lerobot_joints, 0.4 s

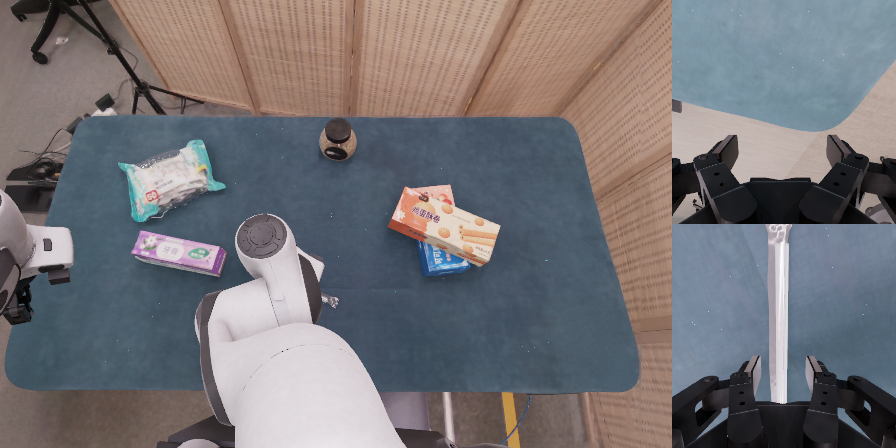R joints 68 24 -24 -130 25 153 87, 399 122 46, 1 6 -100, -95 30 0, 42. L joints 29 -9 6 -149 44 137 23, 318 565 183, -19 44 -88, -92 -40 -1, 78. Camera 245 -7 838, 35 2 -94, 7 -100 0
{"right_j1.pos": 68.4, "right_j2.pos": 24.4, "right_j3.pos": -23.8, "right_j4.pos": -129.5, "right_j5.pos": 24.9, "right_j6.pos": 152.8, "right_j7.pos": 86.8, "right_grip.pos": 49, "left_j1.pos": 29.3, "left_j2.pos": -8.9, "left_j3.pos": 6.5, "left_j4.pos": -148.7, "left_j5.pos": 44.4, "left_j6.pos": 137.0, "left_j7.pos": 22.7, "left_grip.pos": 92}

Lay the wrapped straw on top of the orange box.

{"right_j1.pos": 67.9, "right_j2.pos": 26.1, "right_j3.pos": -23.9, "right_j4.pos": -128.4, "right_j5.pos": 24.9, "right_j6.pos": 152.1, "right_j7.pos": 86.9, "right_grip.pos": 49, "left_j1.pos": 29.3, "left_j2.pos": -8.9, "left_j3.pos": 6.5, "left_j4.pos": -148.7, "left_j5.pos": 44.4, "left_j6.pos": 137.0, "left_j7.pos": 22.7, "left_grip.pos": 92}
